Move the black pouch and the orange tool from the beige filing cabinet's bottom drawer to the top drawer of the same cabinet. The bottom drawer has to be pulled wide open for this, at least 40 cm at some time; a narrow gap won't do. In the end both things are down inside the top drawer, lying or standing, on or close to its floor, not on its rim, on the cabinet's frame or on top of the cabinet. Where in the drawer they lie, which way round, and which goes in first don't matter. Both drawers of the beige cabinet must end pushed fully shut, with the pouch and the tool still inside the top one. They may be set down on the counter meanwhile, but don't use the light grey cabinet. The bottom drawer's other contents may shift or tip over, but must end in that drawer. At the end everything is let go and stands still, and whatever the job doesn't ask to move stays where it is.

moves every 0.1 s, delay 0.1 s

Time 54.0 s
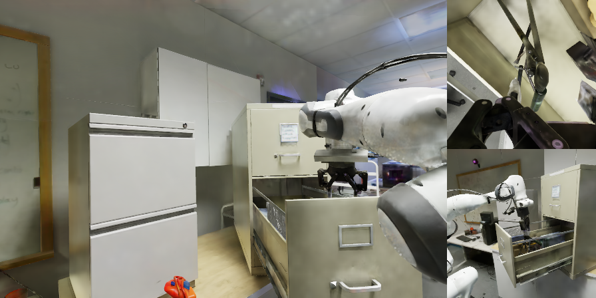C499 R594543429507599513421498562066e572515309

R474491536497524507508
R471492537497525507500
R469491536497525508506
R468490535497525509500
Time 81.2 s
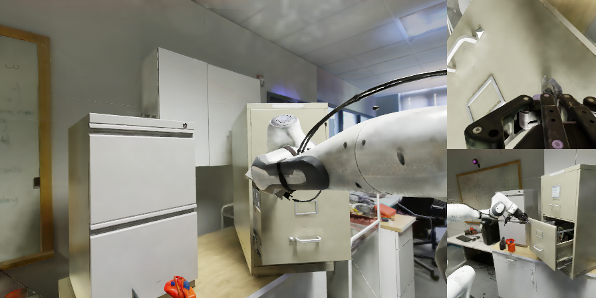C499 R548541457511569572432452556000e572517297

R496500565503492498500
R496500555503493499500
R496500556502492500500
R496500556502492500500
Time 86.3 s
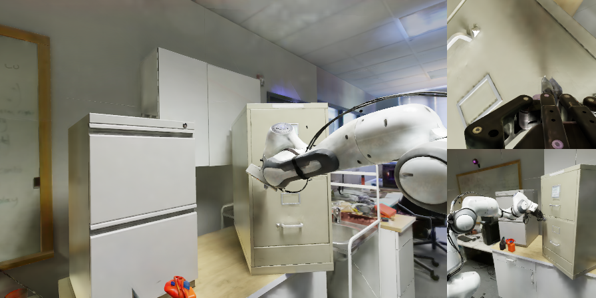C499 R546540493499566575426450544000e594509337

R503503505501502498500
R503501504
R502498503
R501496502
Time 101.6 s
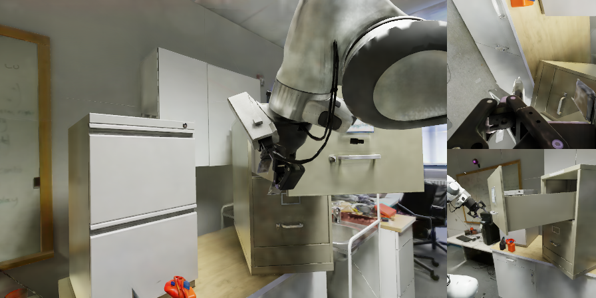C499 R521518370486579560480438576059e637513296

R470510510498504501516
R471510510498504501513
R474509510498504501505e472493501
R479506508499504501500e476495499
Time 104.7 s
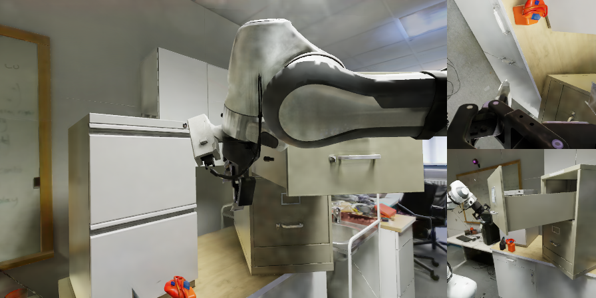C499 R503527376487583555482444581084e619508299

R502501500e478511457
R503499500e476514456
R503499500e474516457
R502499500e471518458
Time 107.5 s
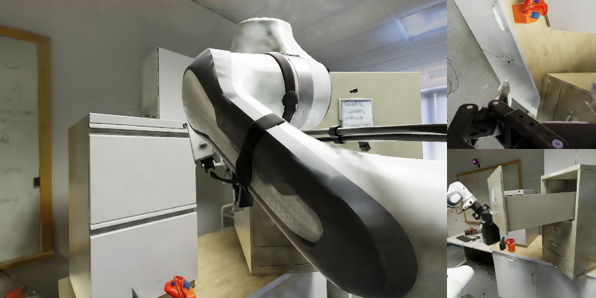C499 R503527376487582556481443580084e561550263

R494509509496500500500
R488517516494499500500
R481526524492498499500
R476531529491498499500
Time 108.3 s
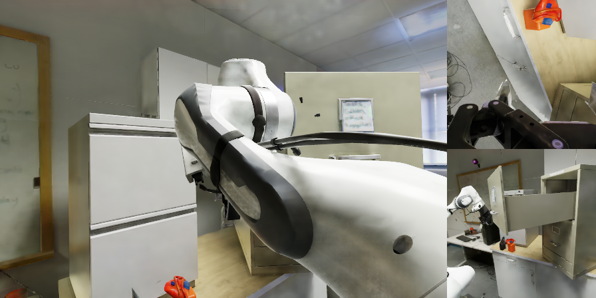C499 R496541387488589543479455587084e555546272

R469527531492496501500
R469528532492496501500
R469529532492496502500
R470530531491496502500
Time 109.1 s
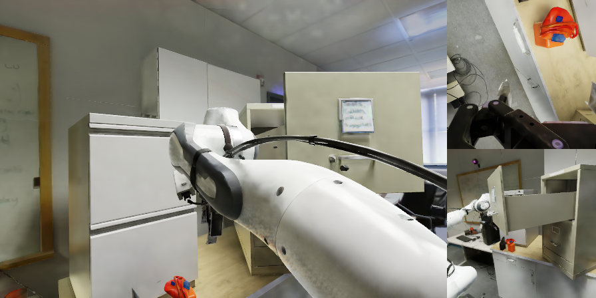C499 R486560405486596525474472593084e548540290

R473533529492496503500
R474534528492496504500
R475535528492496504500
R476535528491495504500
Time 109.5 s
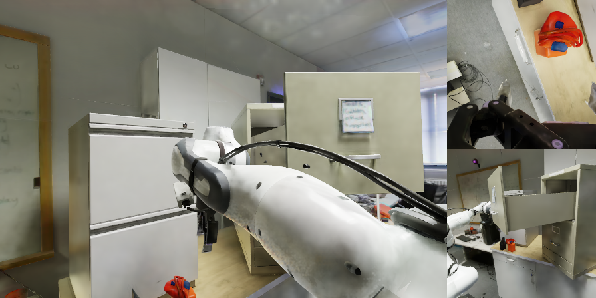C499 R481572415483598514472482594084e545539303

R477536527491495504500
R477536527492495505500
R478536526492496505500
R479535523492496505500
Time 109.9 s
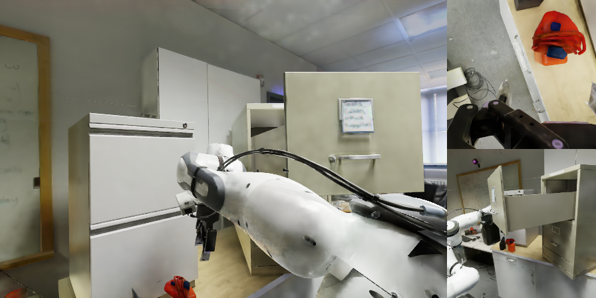C499 R479582423479598504469489595084e543539314

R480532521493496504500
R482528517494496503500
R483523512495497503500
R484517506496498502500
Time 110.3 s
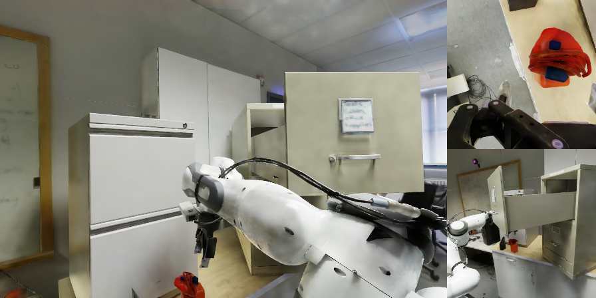C499 R477592431475597497467495594084e542541324

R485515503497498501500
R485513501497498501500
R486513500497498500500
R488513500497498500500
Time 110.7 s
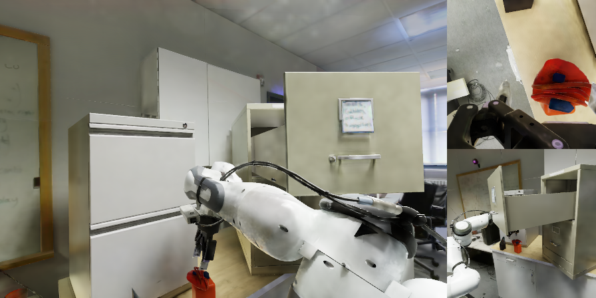C499 R475595434473596493466497594084e542542329

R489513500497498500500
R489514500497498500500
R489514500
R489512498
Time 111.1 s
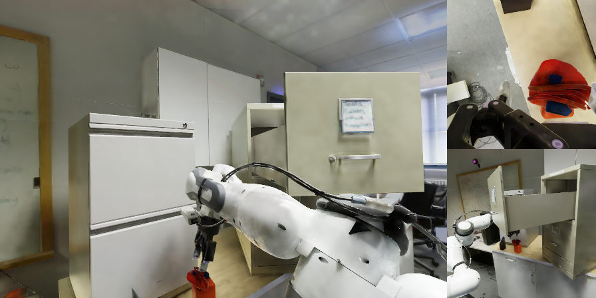C499 R475597435471595491465499594084e542543332

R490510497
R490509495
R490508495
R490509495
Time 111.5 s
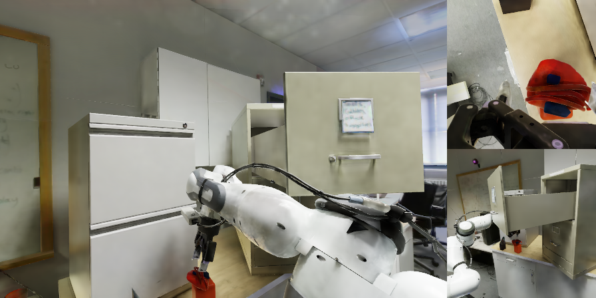C499 R475598436471595490465499594084e543543334

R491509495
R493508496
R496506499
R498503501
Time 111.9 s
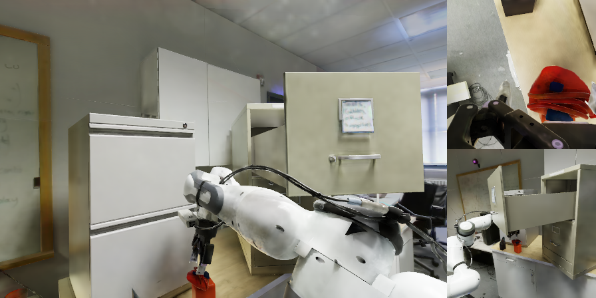C499 R473600435472595489463500593084e542544334

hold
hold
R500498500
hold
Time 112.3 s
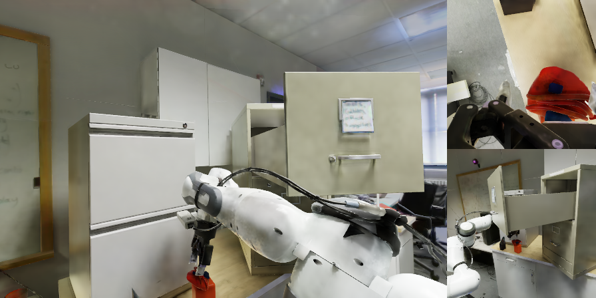C499 R472601435473596489463500593084e542545334

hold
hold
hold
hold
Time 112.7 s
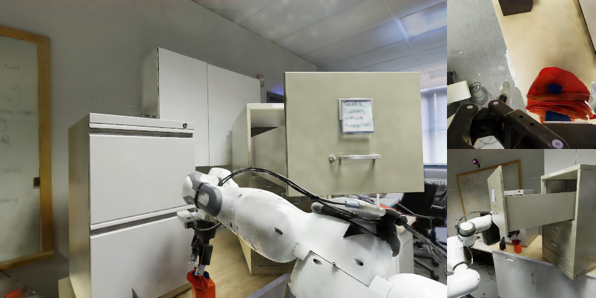C499 R472600435473596489464500593084e542545335

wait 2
R510499507502499498500
R519499516504499495500
R526500523506499493500
R528500526507498492500
R526501525507497492500
R521502521506496492500
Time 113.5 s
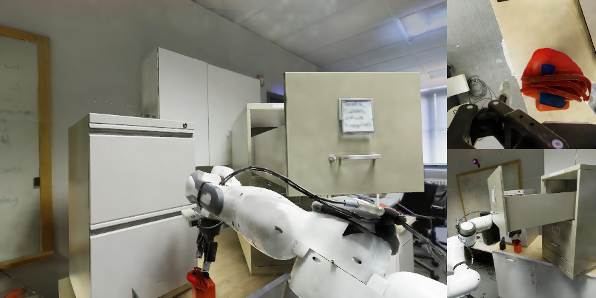C499 R478600440476597493466499594084e542545336

R518503519506496493500
R516503516505496493500
R515503514505496494500
R514502513505496494500
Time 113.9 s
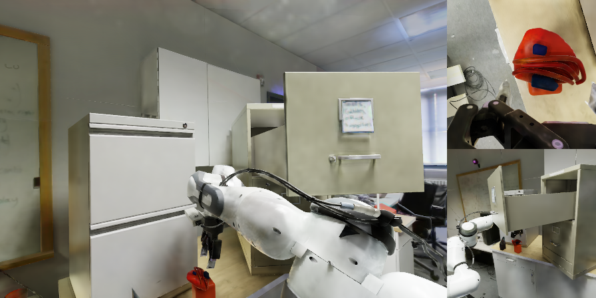C499 R482600444480598496466497594084e542546338

R514502512505496494500
R513502512505496494500
R513502512504496495500
R511502511504496495500
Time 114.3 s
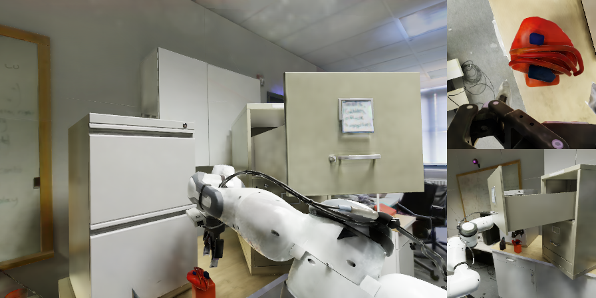C499 R484600446483598497465496594084e542546338

R509501509503496496500
R507501507503496496500
R506501506503496497500
R506501505503496497500
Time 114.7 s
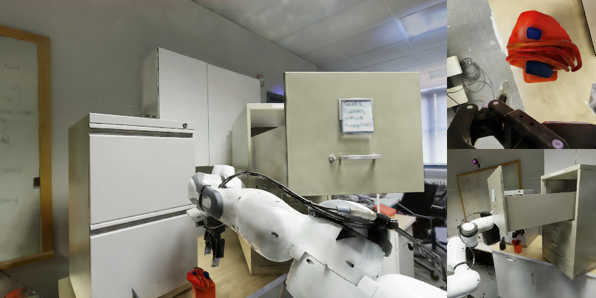C499 R485600447484599498465496594084e542547339

R507501505503496497500
R506501505502497497500
R504501503501498498500
R501500502
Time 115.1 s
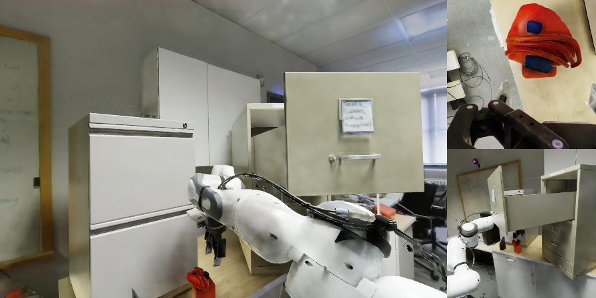C499 R486600448486599500462495592084e542547339

R501500500
hold
hold
hold
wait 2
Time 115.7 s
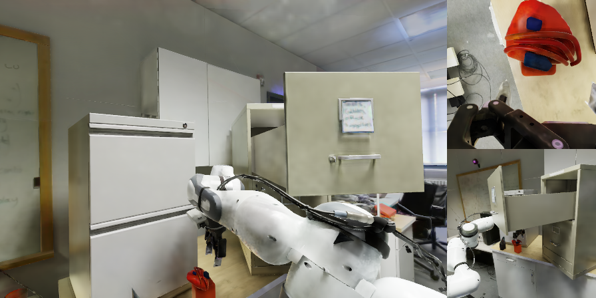C499 R486601449487599500461495592084e541548339

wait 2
R499508500498499503500
R498517501495498505500
R497526501493496507500
R495532501491496510500
R492533499492497510500
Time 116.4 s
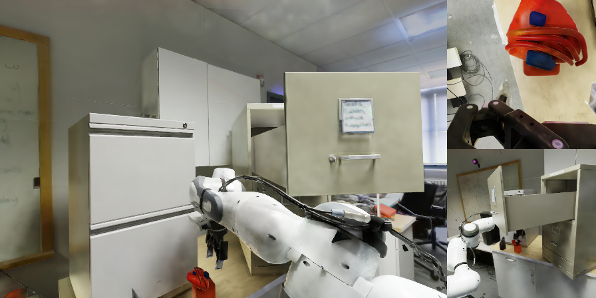C499 R487605449486599496459498591084e542549341

R491532498493498510500
R488530495495499509500
R486530494497500508500
R486528495498500507500
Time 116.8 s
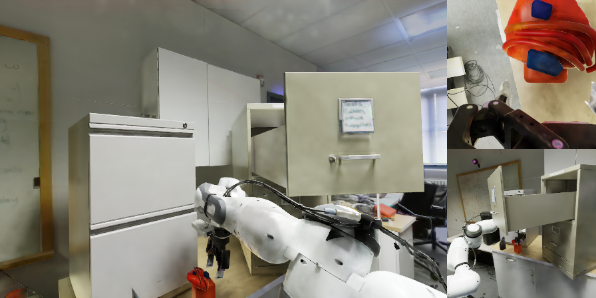C499 R487613449480597488457502590084e542550344

R487527497500501506500
R488524499501501506500
R488522500501502506500
R490516500501502505500
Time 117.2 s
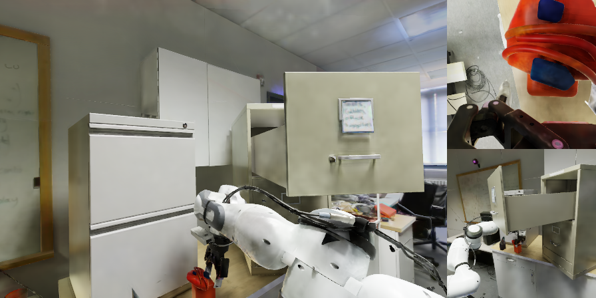C499 R485620447478596486456503590084e541552344

R491511501502502505500
R492507502502502505500
R492505502502502505500
R493505502502502504460
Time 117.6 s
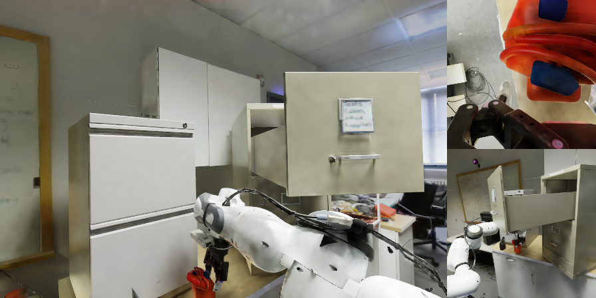C499 R484622447477596485456503590084e540553344

R493505502502502504460
R494505500502502503460
R496504499501501502460
R498502499500501501460
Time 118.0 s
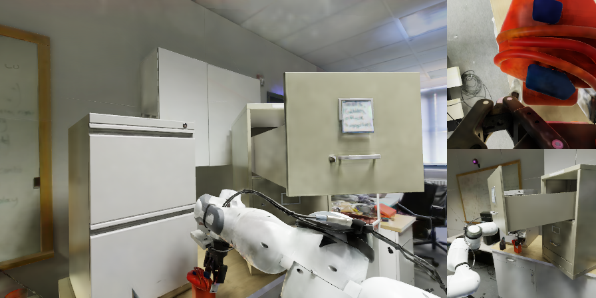C499 R483623448475596487457501590061e540553344

R498500500500500501460
R498500500500500501460
R498500500500500501460
hold
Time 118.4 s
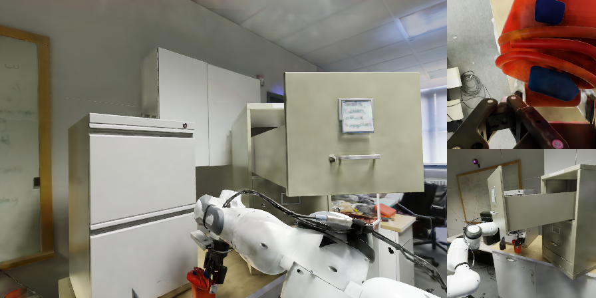C499 R483623447474596487457500590057e540553343

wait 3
R497493499
R495486499
R492477497
R490468496
R488459495
R487451496
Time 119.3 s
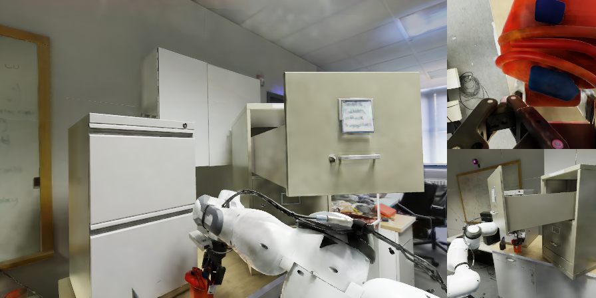C499 R481622446474596487456500590058e540553342

R492455497
R498463498498502499490
R503471497497502498490
R506477498497502497490
